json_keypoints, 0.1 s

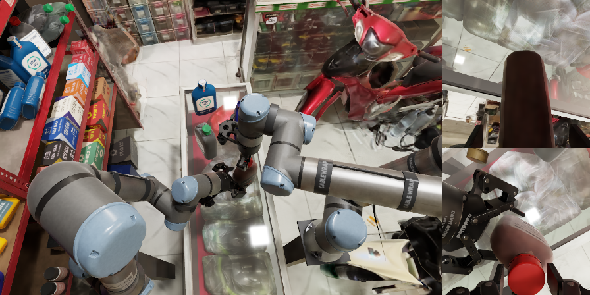R 264 -121 209, -1 -1 -100, 87 -50 0, 48. L 250 -100 91, 34 -63 -69, 88 48 0, 87. Camera -113 -11 1025, 47 -3 -88, -9 -100 -2
{"right": {"points": [265.0, -119.6, 329.2, 234.6, -104.1, 209.3, 293.2, -138.1, 209.2]}, "left": {"points": [208.8, -24.7, 173.8, 297.2, -74.8, 90.5, 203.2, -126.1, 90.5]}}

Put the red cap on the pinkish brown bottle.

{"right": {"points": [264.4, -120.6, 327.3, 231.5, -103.8, 207.4, 294.9, -140.6, 207.3]}, "left": {"points": [208.9, -24.6, 173.9, 279.3, -84.4, 90.4, 220.9, -116.3, 90.5]}}
